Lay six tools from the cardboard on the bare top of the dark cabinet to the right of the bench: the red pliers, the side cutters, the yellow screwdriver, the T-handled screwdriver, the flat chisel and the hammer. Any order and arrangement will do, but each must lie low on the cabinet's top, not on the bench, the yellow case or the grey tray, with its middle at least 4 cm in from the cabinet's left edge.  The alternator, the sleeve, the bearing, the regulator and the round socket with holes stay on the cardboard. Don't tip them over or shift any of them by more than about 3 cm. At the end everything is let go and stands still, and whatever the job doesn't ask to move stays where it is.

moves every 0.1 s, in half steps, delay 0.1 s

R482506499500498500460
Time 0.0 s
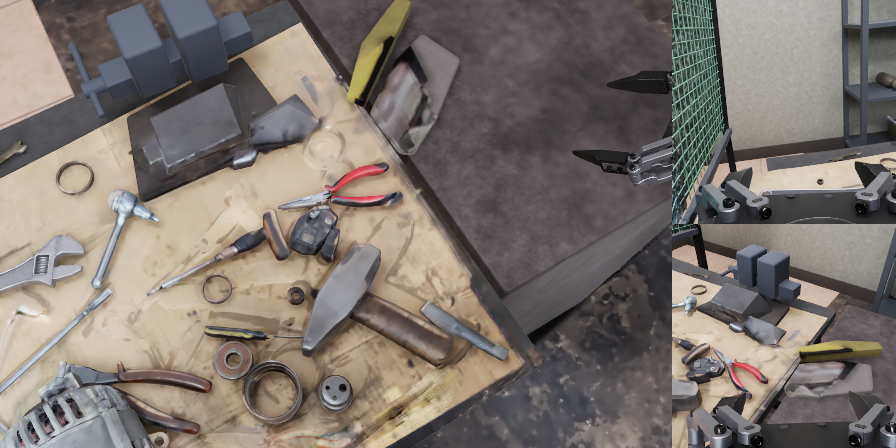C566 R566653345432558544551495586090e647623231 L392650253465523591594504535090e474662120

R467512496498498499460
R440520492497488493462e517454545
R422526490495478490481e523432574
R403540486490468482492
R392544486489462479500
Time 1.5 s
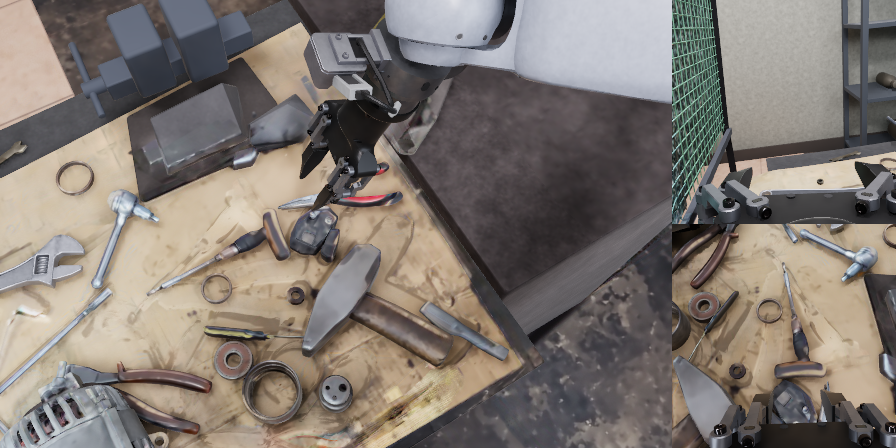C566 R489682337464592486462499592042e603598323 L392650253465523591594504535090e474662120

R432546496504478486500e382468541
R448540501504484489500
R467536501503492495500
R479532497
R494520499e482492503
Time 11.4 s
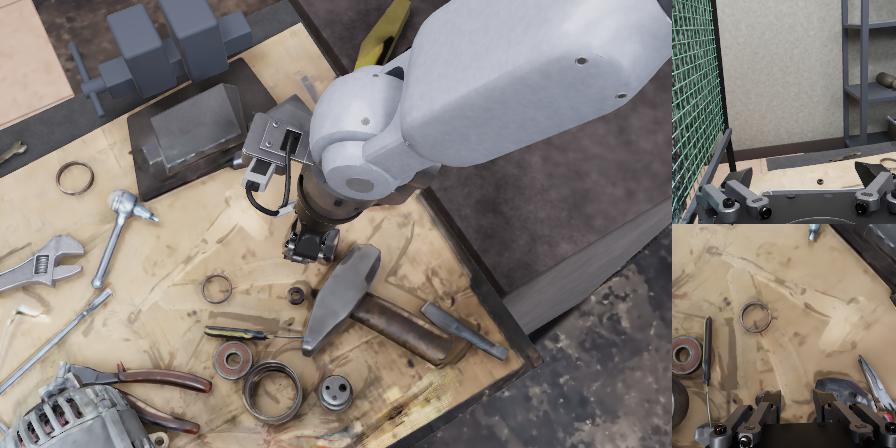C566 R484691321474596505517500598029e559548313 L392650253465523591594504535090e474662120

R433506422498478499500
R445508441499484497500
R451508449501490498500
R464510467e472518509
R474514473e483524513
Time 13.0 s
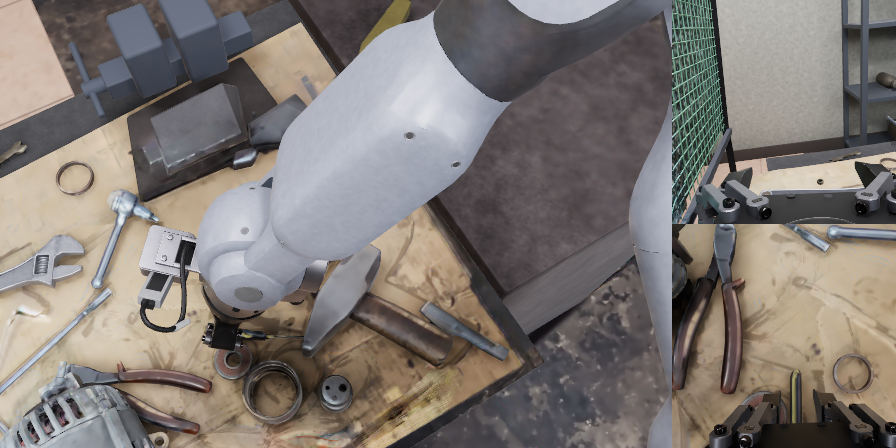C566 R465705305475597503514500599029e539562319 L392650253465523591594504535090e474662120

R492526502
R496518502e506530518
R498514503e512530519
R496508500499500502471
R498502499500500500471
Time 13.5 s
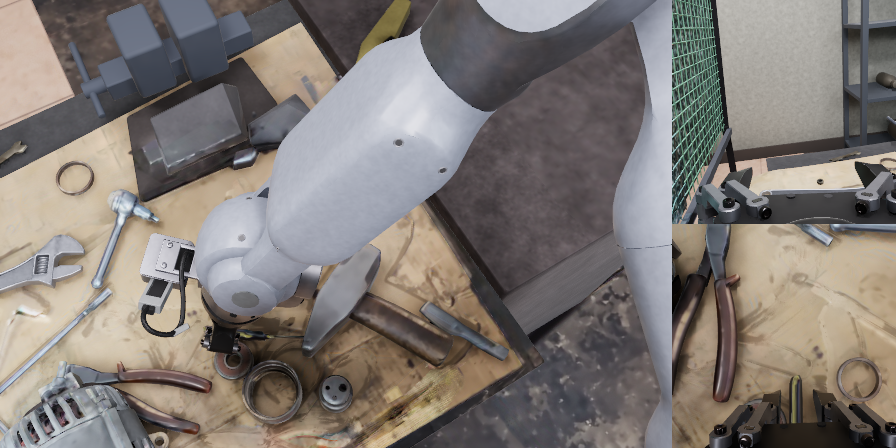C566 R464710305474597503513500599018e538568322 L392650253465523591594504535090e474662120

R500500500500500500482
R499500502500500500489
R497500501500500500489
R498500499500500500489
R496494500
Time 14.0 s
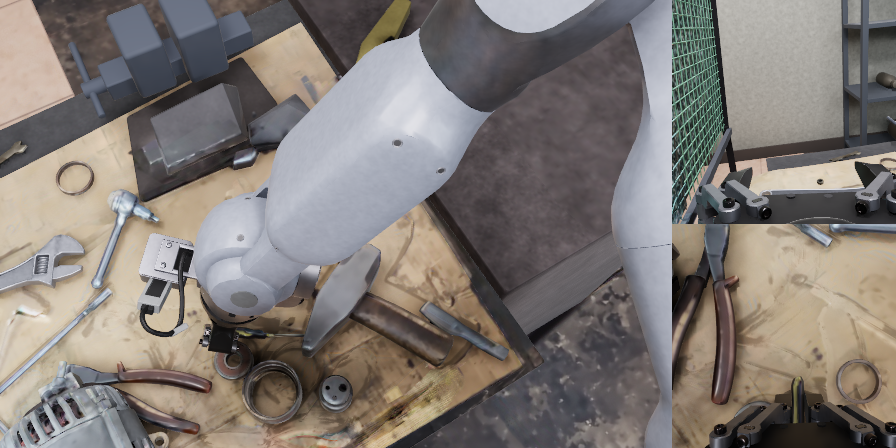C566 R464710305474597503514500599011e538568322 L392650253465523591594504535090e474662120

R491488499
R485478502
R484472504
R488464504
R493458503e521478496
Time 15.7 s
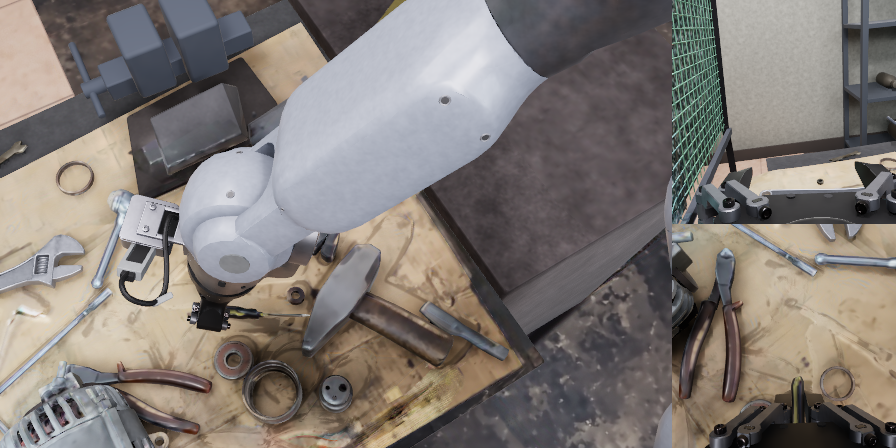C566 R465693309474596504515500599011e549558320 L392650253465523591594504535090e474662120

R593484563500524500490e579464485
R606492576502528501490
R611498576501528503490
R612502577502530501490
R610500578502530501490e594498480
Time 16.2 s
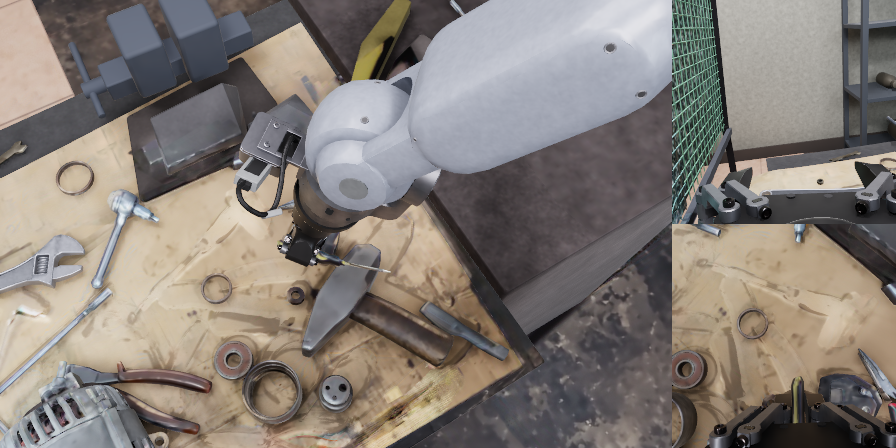C566 R493690328474596510539501592011e575554317 L392650253465523591594504535090e474662120

R610500578502530501490e590498475
R610500581502530501490
R610500578501530503490
R609498582502530504490
R611498583503530502490e556496466
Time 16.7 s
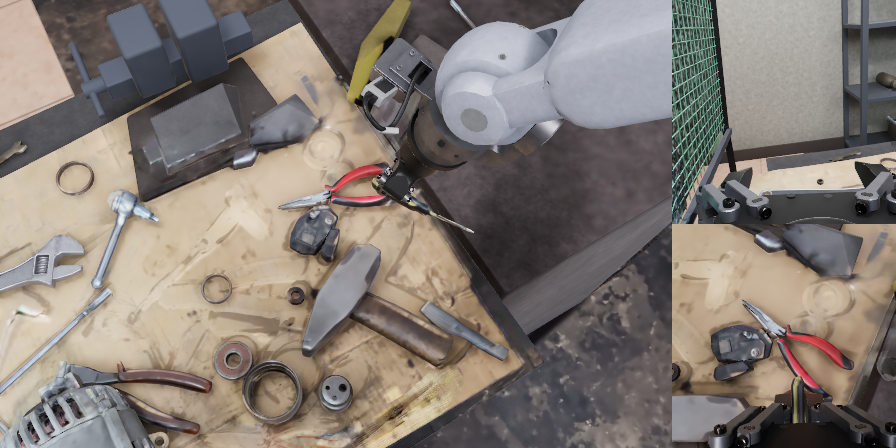C566 R521690348476595518561501579011e598556311 L392650253465523591594504535090e474662120

R611498583502530501490e537488469
R611502583503530499490
R610506581504530500490
R598518571502526501490
R586528566502524501490e501510505
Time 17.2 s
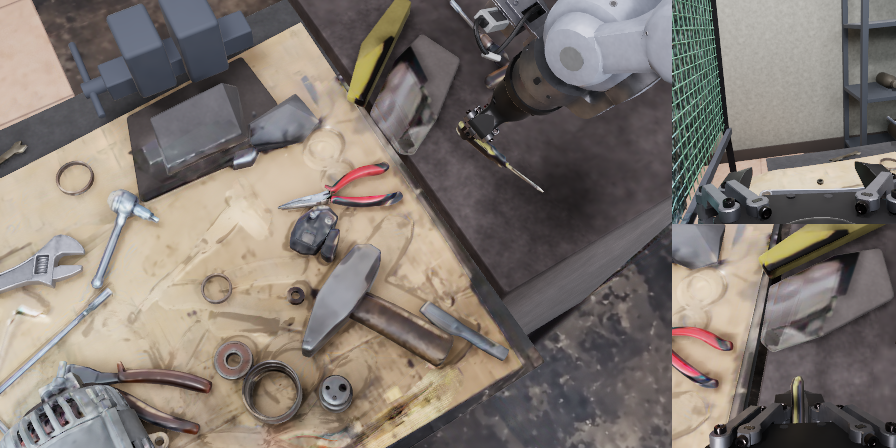C566 R545692365480595524578501563011e608557306 L392650253465523591594504535090e474662120

R568544553503520499490e491516518
R557558537501518498490
R535564519500512500490
R521560512
R508550507
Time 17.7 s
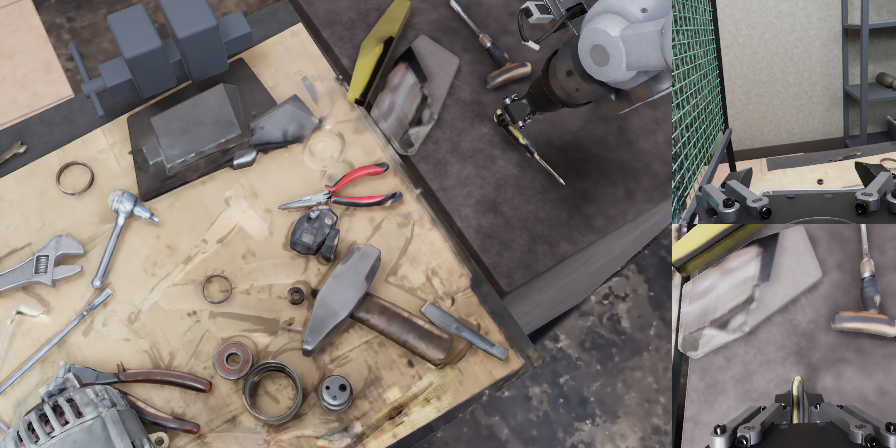C566 R558705375483595527586501551011e609565310 L392650253465523591594504535090e474662120

R505542503
R502528504
R503522502
R502510504501500498534
R503504502501500498534
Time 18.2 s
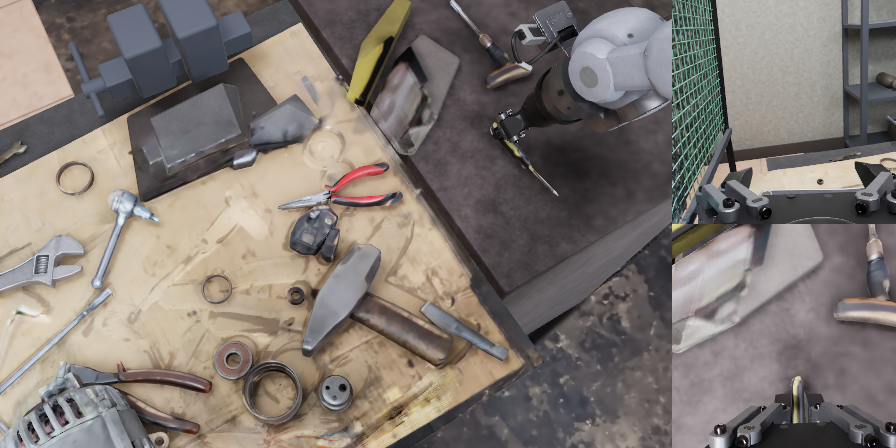C566 R559712375483595527586501551015e609570313 L392650253465523591594504535090e474662120

R501500503500500500528
R501500503500500500510
hold
hold
hold
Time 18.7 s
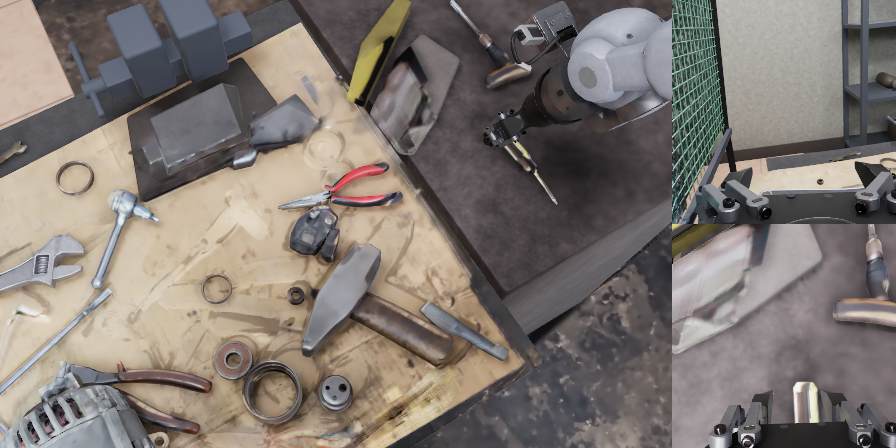C566 R559712375483595527586501551043e609570313 L392650253465523591594504535090e474662120

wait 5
R503484495
R506468490
R504446481
R504434474
R486428450500492500500
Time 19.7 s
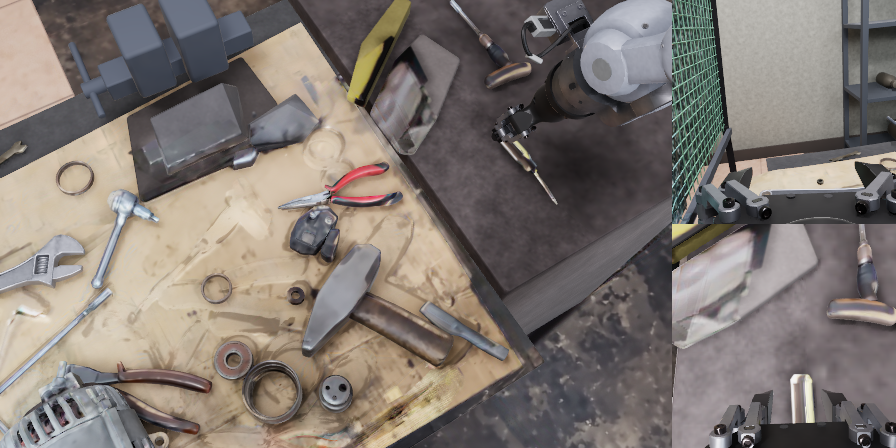C566 R561703372484595528586500551043e610563308 L392650253465523591594504535090e474662120

R469430428498486499500
R444450403496480500520
R429468394496476500520
R420488389496476500514
R414494395498476499500
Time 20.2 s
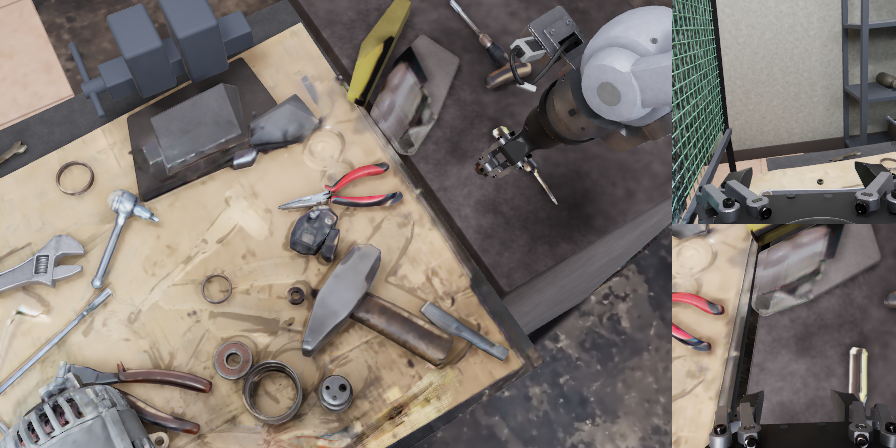C566 R547691351481595523576500565062e607551301 L392650253465523591594504535090e474662120

R413500392497474498500
R413502389496474500500
R417502394496476500500
R422502397497478498500
R430502411497480498500
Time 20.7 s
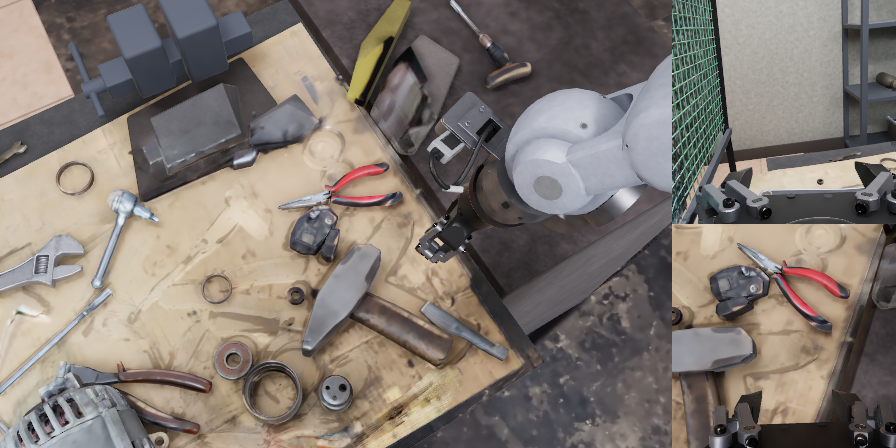C566 R526691326479596517561499579063e600550305 L392650253465523591594504535090e474662120

R437504418497480498500
R449504437498486499500e459512529
R457506444498490499500e463514527
R466510459
R476512469
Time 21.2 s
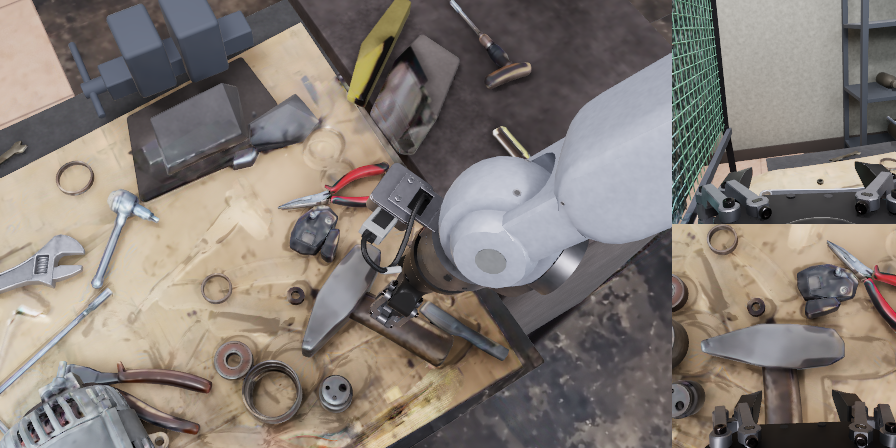C566 R514693311478597514552500585063e589551312 L392650253465523591594504535090e474662120

R489508484
R498502492
hold
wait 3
R500516504500498500500
R497530510499494502500
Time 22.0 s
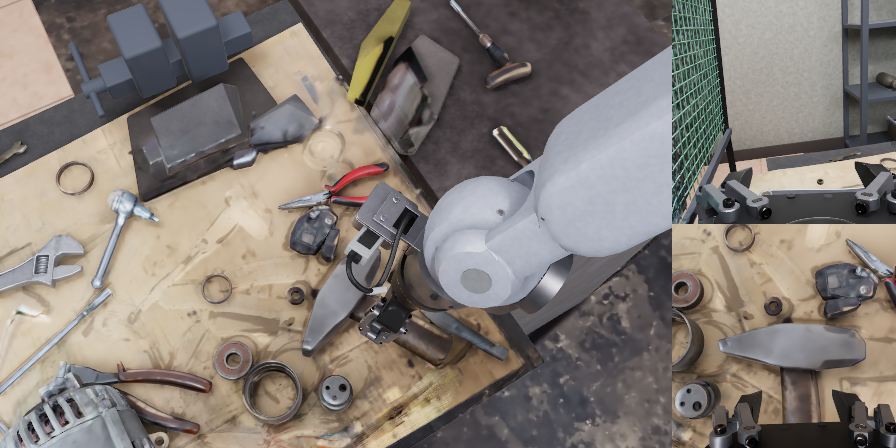C566 R512694309478597514551500586063e584553315 L392650253465523591594504535090e474662120

R497542510498494499500
R495546509498496499500
R491544506
R492538505
R492530505
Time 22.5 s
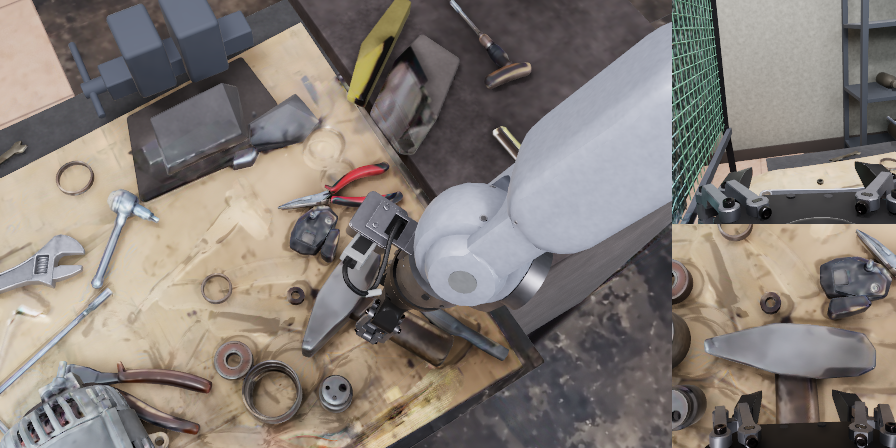C566 R511705311477597512548501587063e579559320 L392650253465523591594504535090e474662120

R493526503
R493520503
R496516502
R496508502502500501460e500514507
R499504502502500501460e505510503
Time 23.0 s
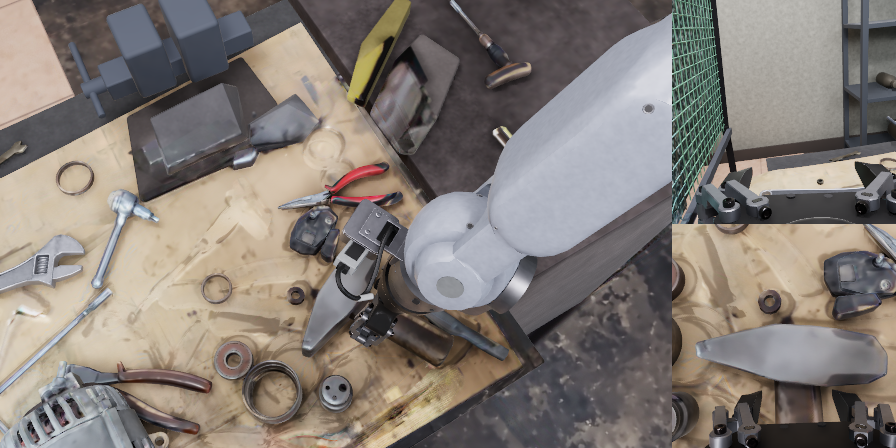C566 R510709312477597512548500587053e575563323 L392650253465523591594504535090e474662120

R498500499500500500460
R500500500500500500460
R500500500500500500460
R500502500500500500460
R500490500
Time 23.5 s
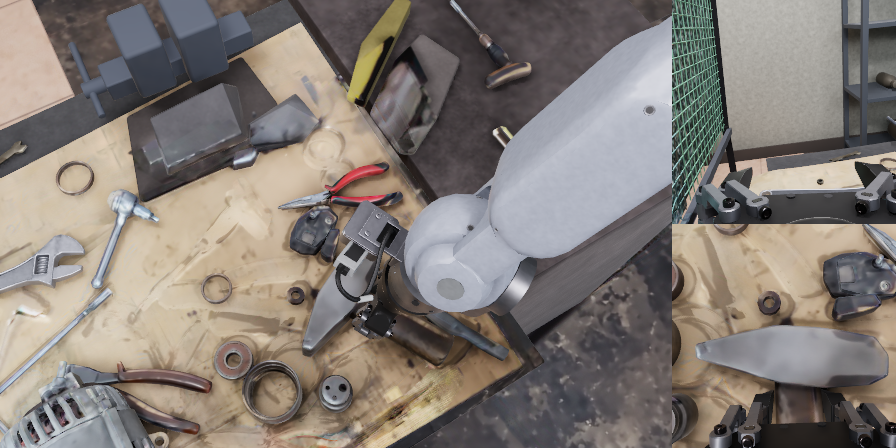C566 R510709311477597512549500587042e576563322 L392650253465523591594504535090e474662120

R500480500
R497462501
R490448505
R487448506
R488452504
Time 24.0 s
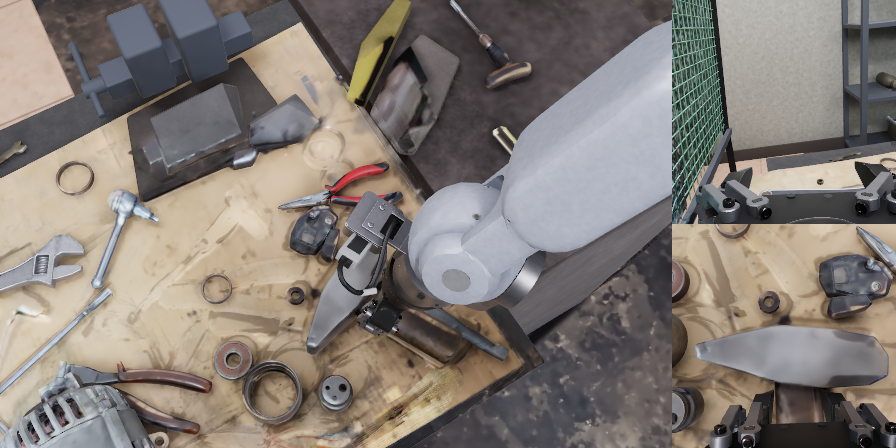C566 R511702311479597512549500587042e580559320 L392650253465523591594504535090e474662120

R491470504
R491486504e514500497
R492494502
R491494504
R491492504
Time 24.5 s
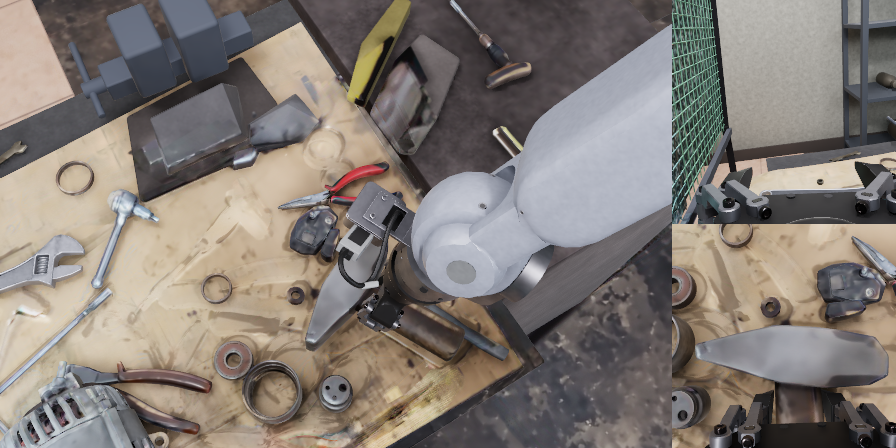C566 R511699311478597512549501587042e583557318 L392650253465523591594504535090e474662120

R491492504
R491494504
R493496503
R496498502
R498498503
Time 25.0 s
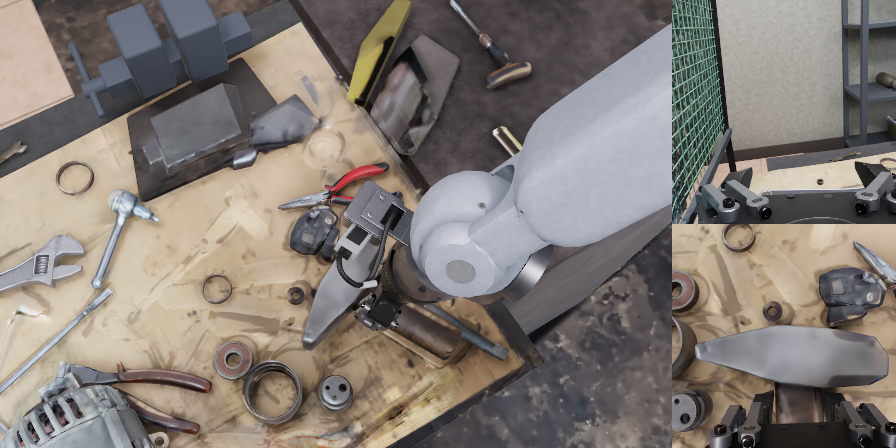C566 R510698311477597512549501587042e583557317 L392650253465523591594504535090e474662120

hold
hold
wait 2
R502484504
R506468509
R526466527
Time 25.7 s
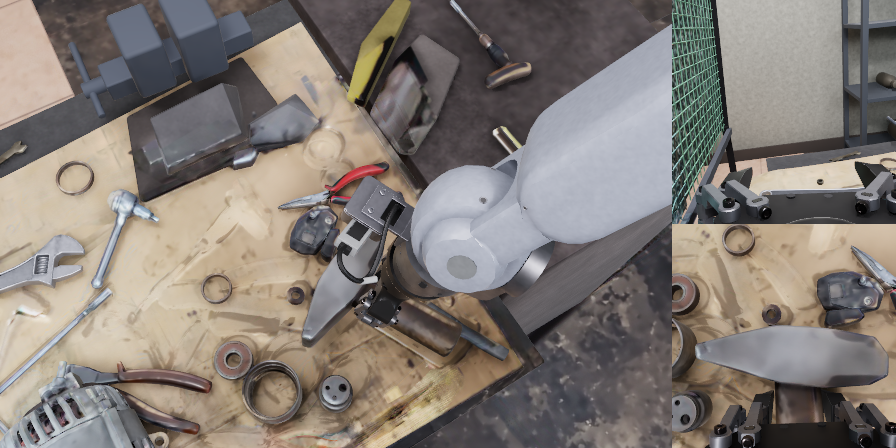C566 R510695312477597512548500588042e588556315 L392650253465523591594504535090e474662120

R542470542500504500490
R562480568501510498490
R569484586501512498490
R586494601501516498490
R591498609502518501490
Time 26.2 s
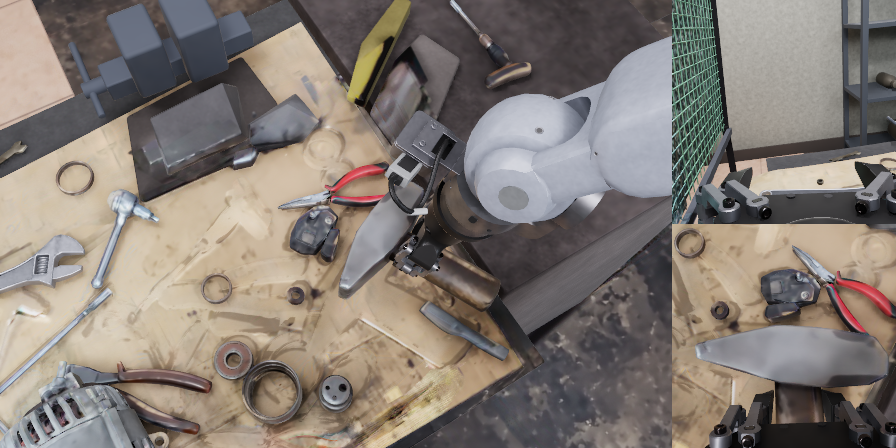C566 R525690328478597513553501585042e602554306 L392650253465523591594504535090e474662120

R597500610500520500490e516478470
R597498610501520498490e489466479
R603498616505518496490
R602498618504520498490
R600498614501520498490e486496508
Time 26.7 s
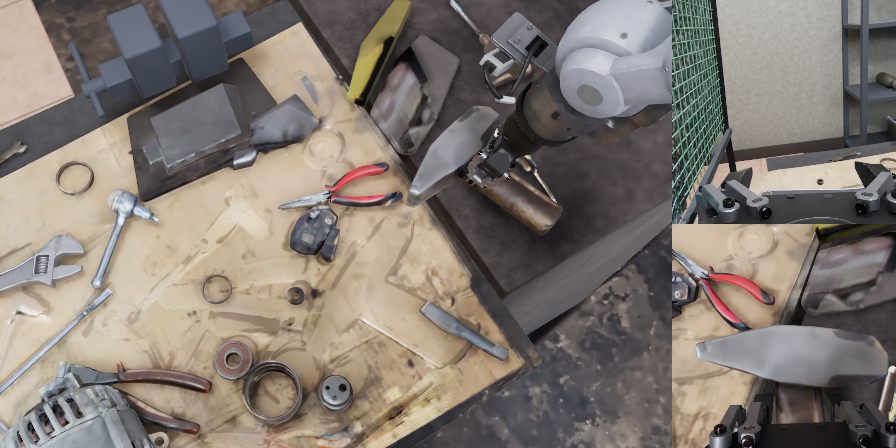C566 R549691355480597516566501576042e607552302 L392650253465523591594504535090e474662120

R601498615501518498490e474496517
R606498618502518497490
R607500616502518497490
R601498612504518498490
R597496610504518498490e473524537
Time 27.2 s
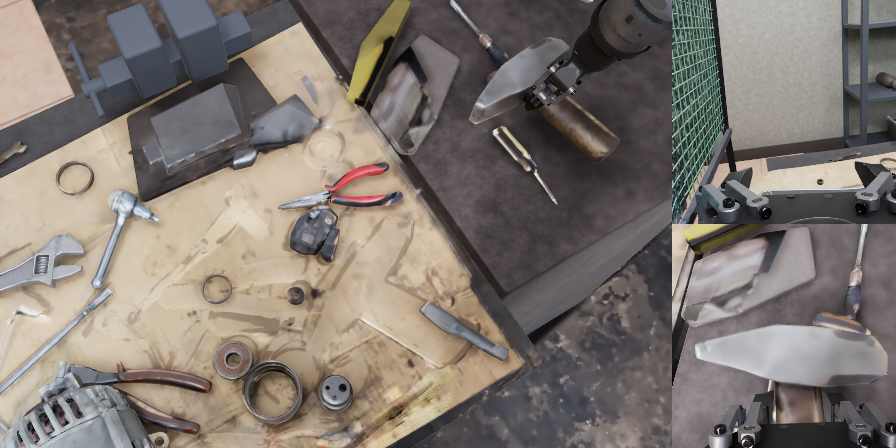C566 R572691381483597518576501565042e605557307 L392650253465523591594504535090e474662120

R589496605501516498490e463526543
R586496601502514497490
R581506593504514498490
R573512584504514498490
R563526570502512497490e469554544
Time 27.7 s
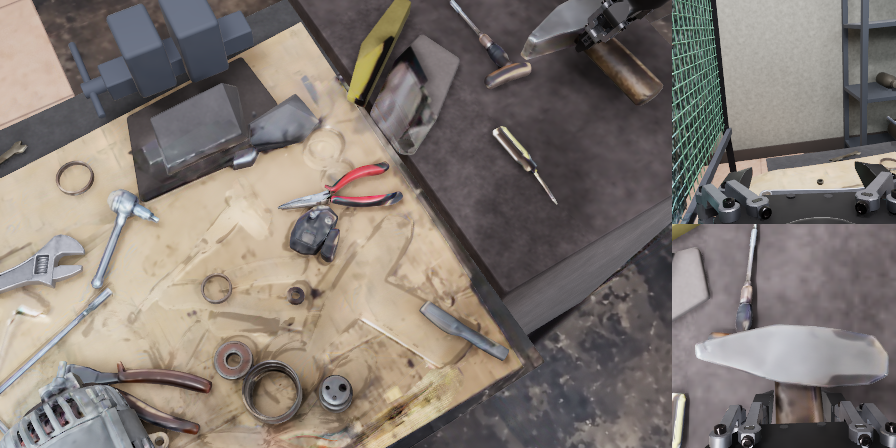C566 R592693402485597520583501556042e601568316 L392650253465523591594504535090e474662120

R554534565501510498490e463560546
R538542549501506498490
R530546539504506498490
R516546524
R508544514
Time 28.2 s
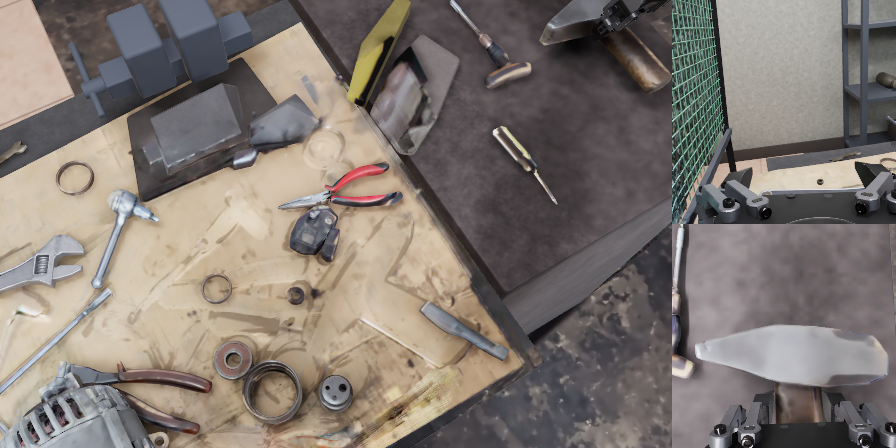C566 R600705412487597521586501551042e596581324 L392650253465523591594504535090e474662120

R505534510
R504528509
R504518509e482516510
R502510508e480510509
R503502507501500498517
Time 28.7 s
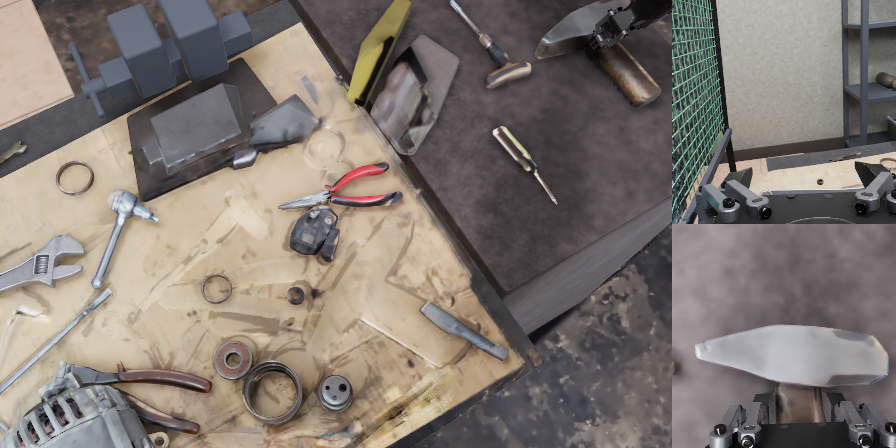C566 R600712413486597522586501551042e594587326 L392650253465523591594504535090e474662120

R504500505501500498517
R505500503501500498515
R504504498498502499505
R505504496
R505504496
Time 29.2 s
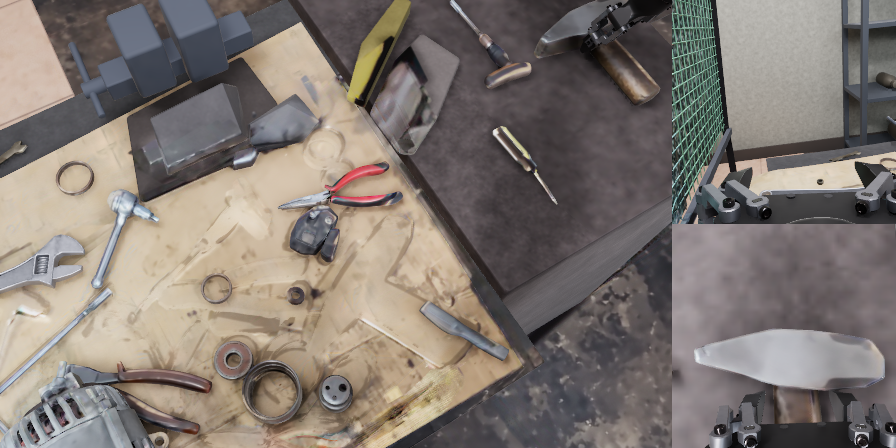C566 R600712414486596522586500551057e593588327 L392650253465523591594504535090e474662120

R505504496
R503504495
R503504495
R502504497
hold
hold
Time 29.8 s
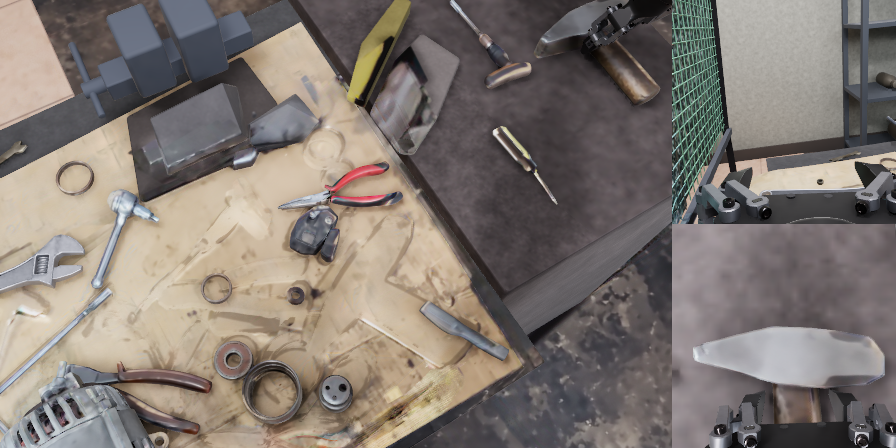C566 R601712413487597522586500551057e593587327 L392650253465523591594504535090e474662120

hold
hold
R502482497
R504466493
R507444488
R509432482
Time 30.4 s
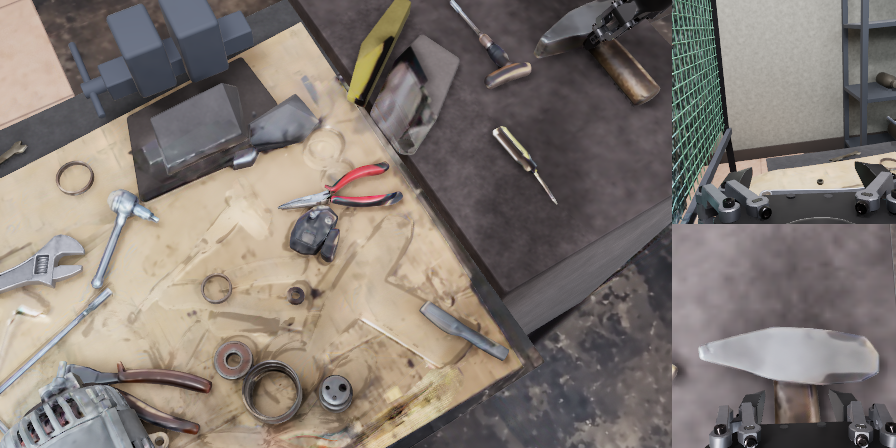C566 R601706412487597522586500551057e594581324 L392650253465523591594504535090e474662120

R478428463500490500500
R447430445500478500500
R410452432499464502518
R396474428499458502518
R387494420497456501513
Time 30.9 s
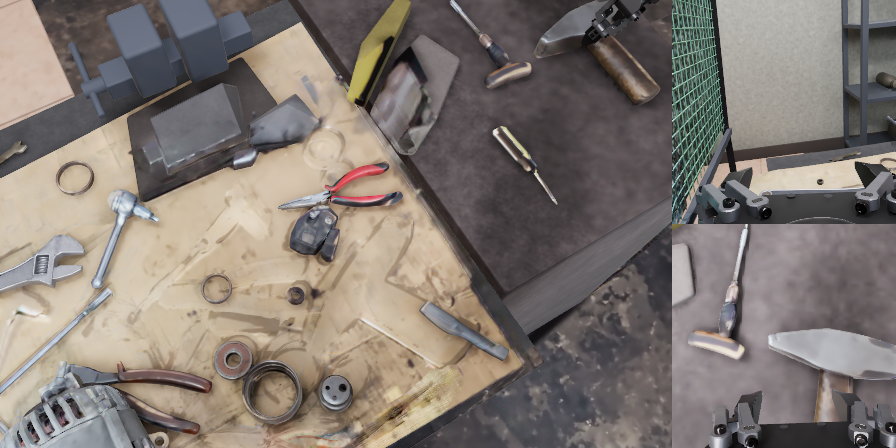C566 R590692401483597520575499566067e595565318 L392650253465523591594504535090e474662120

R387500425497454501500
R386502426497454501500
R386500426500454500500e486474489
R383500427500452500500e487478490
R378500427498454503500
